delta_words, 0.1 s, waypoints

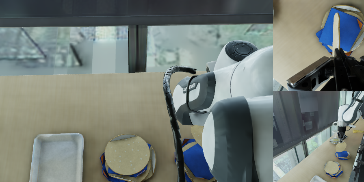R 211 1051 546, 0 100 0, -59 0 -81, 3. Camera 1211, 0 85 53, 100 0 0

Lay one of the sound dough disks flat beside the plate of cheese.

R up 4 near 5 tipaway 0 close 1
